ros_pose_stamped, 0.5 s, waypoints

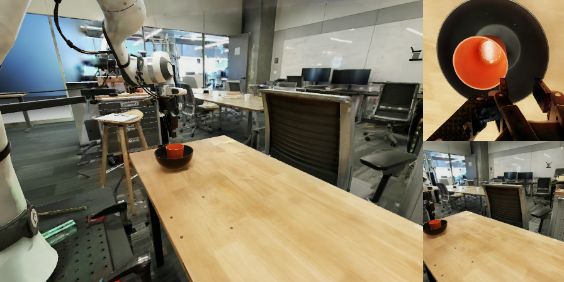R 474 394 127, 2 -19 -98, 1 98 -19, 32. Camera 186 -418 395, 49 80 -33, 85 -52 0
pose: {position: {x: 0.4740, y: 0.3944, z: 0.1271}, orientation: {x: 0.002, y: 0.995, z: -0.094, w: 0.011}}
gripper: {position: 0.0322}

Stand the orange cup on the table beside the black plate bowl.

pose: {position: {x: 0.4646, y: 0.3763, z: 0.1201}, orientation: {x: -0.005, y: 0.997, z: -0.079, w: -0.001}}
